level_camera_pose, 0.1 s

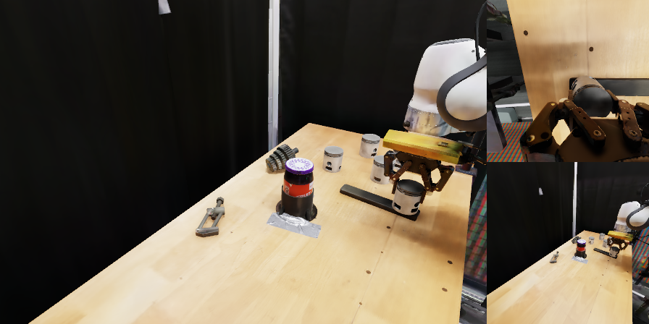R 390 418 578, 1 100 -2, -76 2 65, 58. Camera 475, -1 48 88, 100 3 0
R597605395501600498424502565058

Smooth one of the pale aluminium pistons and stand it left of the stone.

R590606402500600500424501565017
